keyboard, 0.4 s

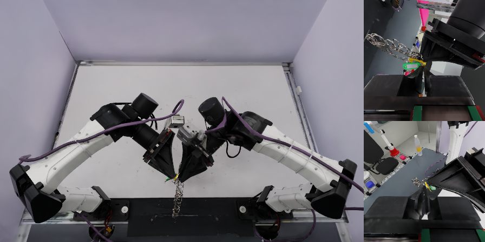R 1 625 204, -73 21 -65, -63 15 76, 2. L -26 618 213, 79 33 -52, 33 -94 -10, 2. Camera 946, 0 86 52, 100 0 0

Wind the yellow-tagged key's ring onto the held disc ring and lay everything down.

R> d9 f2 s7 k1 l2 x2 L> d1 i1 x2
